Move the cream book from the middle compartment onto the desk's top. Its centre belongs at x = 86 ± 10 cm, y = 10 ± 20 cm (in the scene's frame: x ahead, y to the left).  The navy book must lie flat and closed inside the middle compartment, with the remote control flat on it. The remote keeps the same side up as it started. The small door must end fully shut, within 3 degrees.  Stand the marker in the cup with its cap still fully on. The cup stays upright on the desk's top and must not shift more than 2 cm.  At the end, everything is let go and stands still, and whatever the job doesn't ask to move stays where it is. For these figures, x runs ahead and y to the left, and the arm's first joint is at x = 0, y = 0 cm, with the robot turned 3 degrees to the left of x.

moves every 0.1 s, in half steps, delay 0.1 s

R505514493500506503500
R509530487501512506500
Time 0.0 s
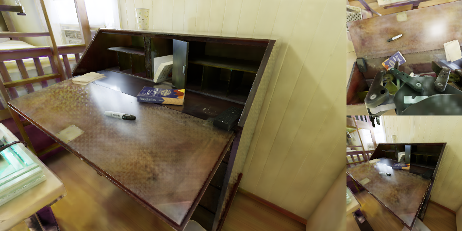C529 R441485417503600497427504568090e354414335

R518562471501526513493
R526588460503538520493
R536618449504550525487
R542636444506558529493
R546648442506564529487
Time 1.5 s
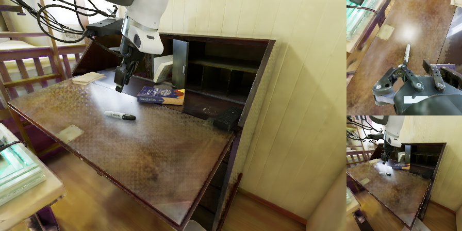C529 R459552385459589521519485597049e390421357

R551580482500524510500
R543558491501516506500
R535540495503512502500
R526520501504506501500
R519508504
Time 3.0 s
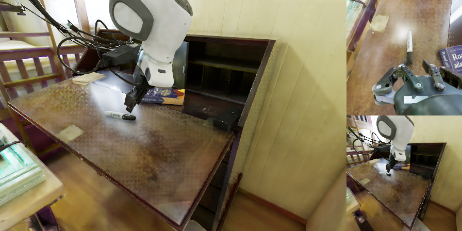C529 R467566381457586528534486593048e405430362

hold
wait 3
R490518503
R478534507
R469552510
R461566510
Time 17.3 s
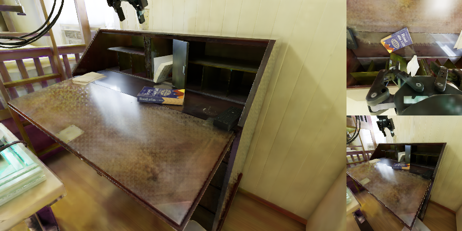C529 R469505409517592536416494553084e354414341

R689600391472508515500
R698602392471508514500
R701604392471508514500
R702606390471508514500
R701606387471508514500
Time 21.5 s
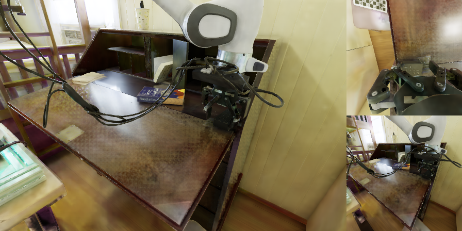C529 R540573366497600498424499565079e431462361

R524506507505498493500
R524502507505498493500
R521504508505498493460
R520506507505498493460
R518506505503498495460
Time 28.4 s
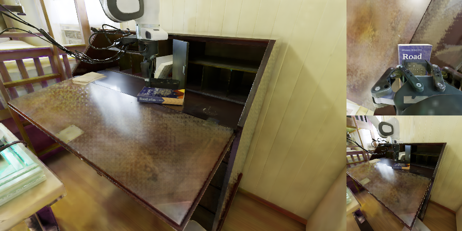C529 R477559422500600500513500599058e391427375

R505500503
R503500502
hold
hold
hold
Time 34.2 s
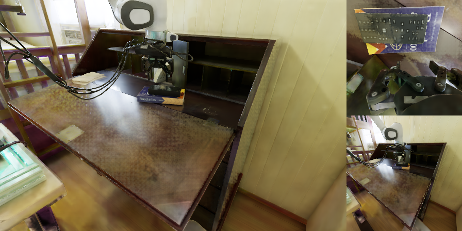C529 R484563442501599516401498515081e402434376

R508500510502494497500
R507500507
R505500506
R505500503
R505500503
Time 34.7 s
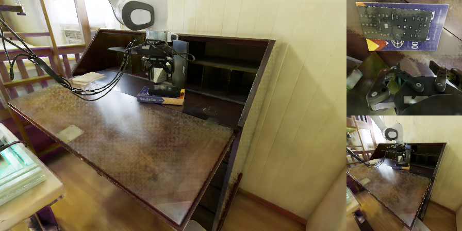C529 R485563444501599517401499511081e403435376

hold
hold
hold
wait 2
R496522499
R492542501500502500500
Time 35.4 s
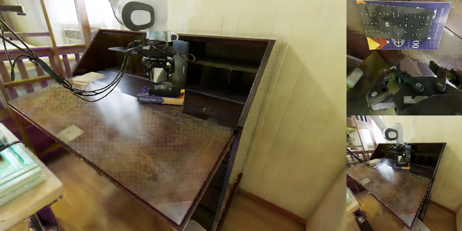C529 R486563444502598517401500511081e403435377

R488556499
R485564497
R485556490
R487544484
R485524472500500500500
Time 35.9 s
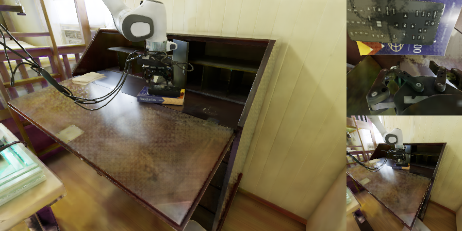C529 R485573444502599517401500511081e406439379

R484510464498498499500
R477502449490486500500
R469496439484474501500
R465492424477464501500
R460490408473458500500
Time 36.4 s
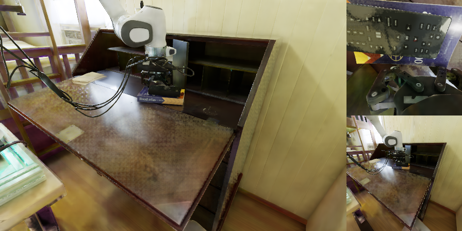C529 R484577440502599514400501504081e407440378

R462490395473456500500
R463490386476454500500
R467490384482452502500
R500500500500500500500
R500500500500500500500
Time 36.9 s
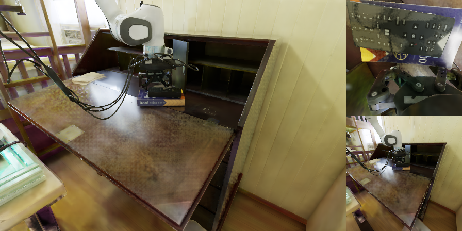C529 R482577432501600507401503483081e406438377

R500500517502506501500
R495502514
R498502506
hold
hold
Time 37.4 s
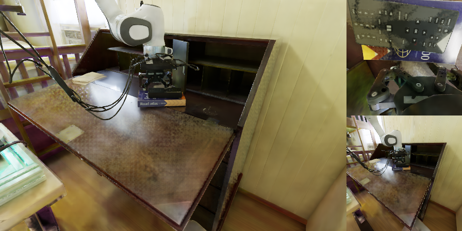C529 R483577433502600507402503482081e407438377

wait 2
R494492498499506502500
R490482498496506502500
R476480493492508501500
R462478491488508504500
R462478481485506504500
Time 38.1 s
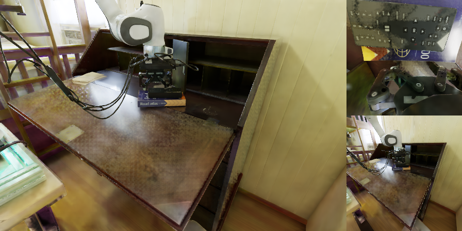C529 R482577433501600507401502486081e406438377

R466478469484504501500
R476480451487494501500
R478482438488486499500
R479484426491474499500
R477482418494464498500
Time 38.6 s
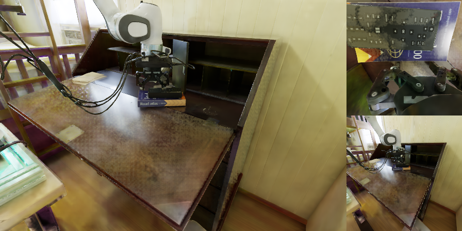C529 R479576431500600503401500487081e405436377

R481482416496458495500
R484484415499456492500
R485486416500454490500
R486488419501454488500
R489490419501454488500
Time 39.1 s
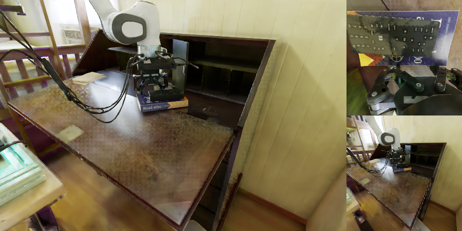C529 R479576419501600502406502466081e403433372

R492488421504456488500
R495488423502456490500
R498488423502454490500
R500488427502456490500
R501488432504458491500
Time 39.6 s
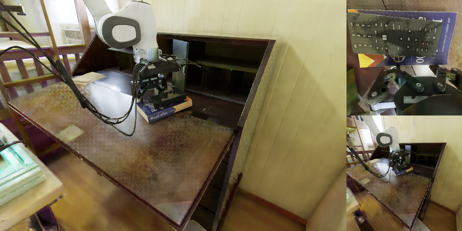C529 R480577408506600506417508445081e404431366

R499486446503464492500
R497486459502472494500
R493486475502480494500
R489486488501486496500
R479480502500494497500
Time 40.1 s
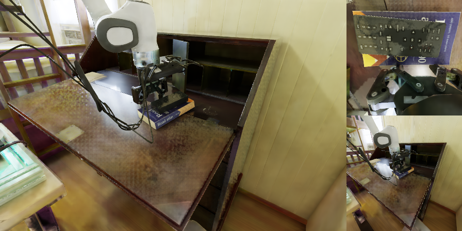C529 R482577400507599508427511433081e404430361

R471474514500498497500
R471458514
R470444511498502499500
R473420503495502504500
R472402495491502509500
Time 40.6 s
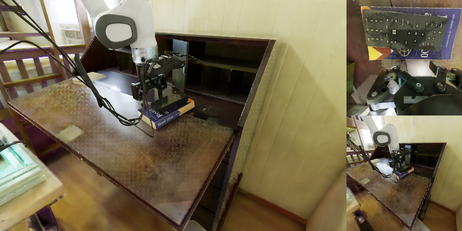C529 R482573403508599509427512432081e402428361

R473402493488500511507
R477408494485500514507
R482432495486500512508
R486452492488500511500
R488472489489498505500
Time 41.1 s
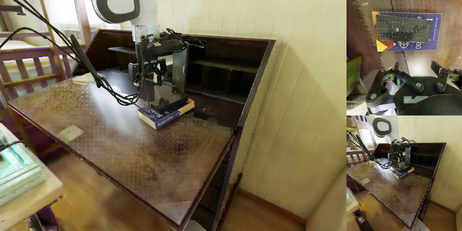C529 R480559404502600504426504433089e394423359

R489486488490498503500
R489490488492498501500
R489490488492498501500
R491490489493498500500
R492490490493498500500
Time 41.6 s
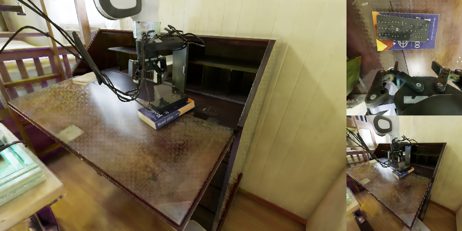C529 R479557403500600503426502432090e393423359

R494490491
R496490492
R496494495
R498496496
R497500498
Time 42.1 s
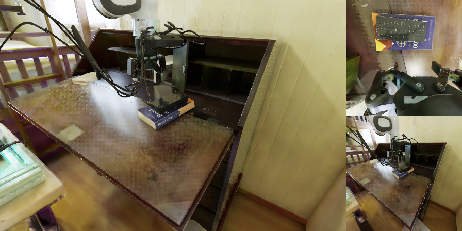C529 R479556403500600500427500432090e392422359

R497502498
R497504498
R497504498
R496504499
hold
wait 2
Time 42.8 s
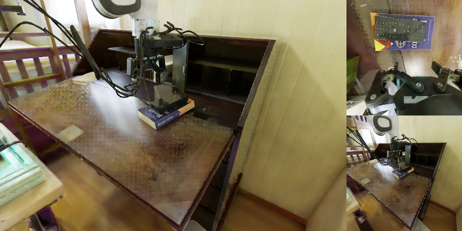C529 R478556402499600500427499432090e392422359

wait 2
R502498504503502500500e500500500
R500500510504504501500e500500500
R499500519509508501500e500502503
R495500531512514504500e501502506
R493500544518518505500e501502508
R494500557523524506500e505504511
R496500565525528506500e505506513
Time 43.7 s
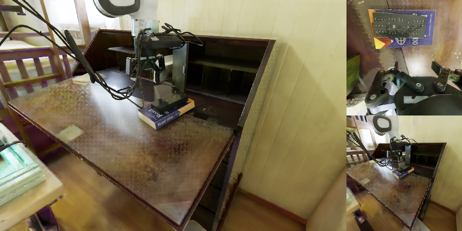C529 R477556405498600504423501436090e392422359

R495500573529530508500e506506516
R498500579530534509500e509508519
R500500583532538510500e509510521
R505500587532540510500e513512524
R508502589534542511500e515514528
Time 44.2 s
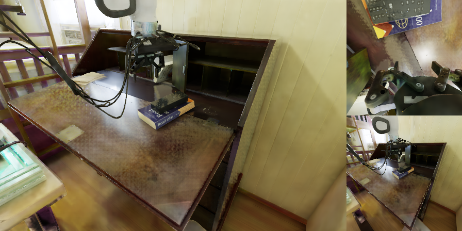C529 R474554418495597522411506454090e391422362

R512502591534546511500e515516530
R518502593535548513500e516518533
R520500593535548513500e517518534
R524498590535550513500e516518536
R527498587532550513500e515520538
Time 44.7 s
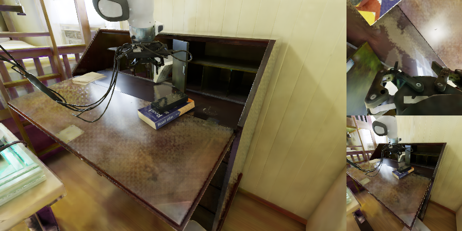C529 R473553433497590543401504484090e390423365

R527498583532550513500e514520539
R528498578531550512500e512520538
R530498572530550513500e511520540
R530500568528550512500e510520539
R531502563528550512500e508520540
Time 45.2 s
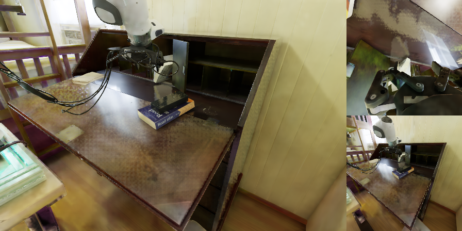C529 R473550446506580560402494517090e390424370

R529502560525548513500e508520540
R528504554524546512500e507520539
R527506548522542511500e505520538
R525506544519540511500e506518536
R524508539516538509500e505518535
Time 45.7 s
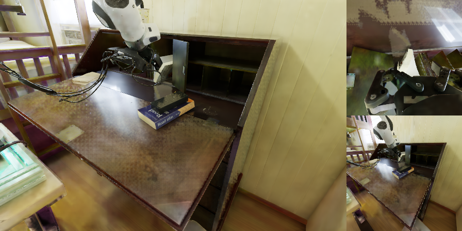C529 R474549454517570569413478544090e389425374

R524508536514534508500e506518533
R523508533513530506500e504518532
R521508529511526505500e505516531
R522508525509522504500e505516528
R521510522506518502500e507516525
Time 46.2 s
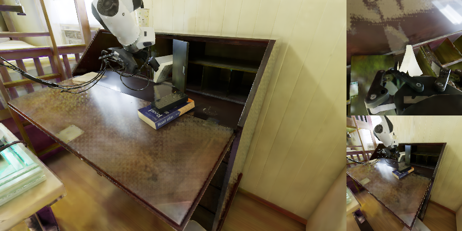C529 R474549459526566571425467558090e388426377

R522510518504514501500e508514523
R521508515501510498500e508514520
R521508515501506496500
R521508515
R520508514
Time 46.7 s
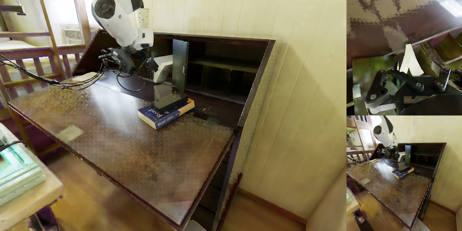C529 R475549460529565571430464561090e387427378

R516510512
R513508506
R508506503
R504500501
hold
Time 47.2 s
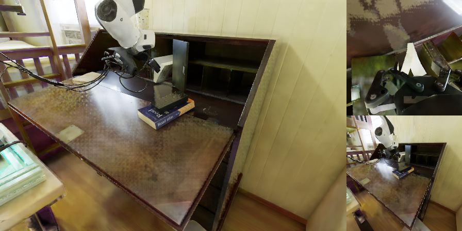C529 R477550461531564570430466562090e388428380

R498496499
R497496498
R496496499
R496496499
R496496499
R497496498
R497496498
R497496498
R502508511500502500491
R507522525500504500491
R514534536498504499486
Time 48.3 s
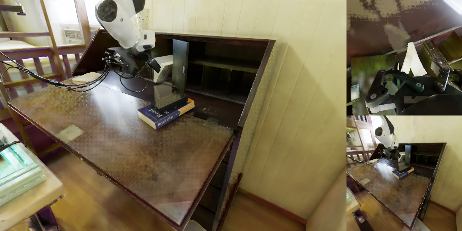C529 R477550462531564570430466563085e389429381

R521548547497504500494
R528558551496502499495
R531562553
R532560552
R532558549
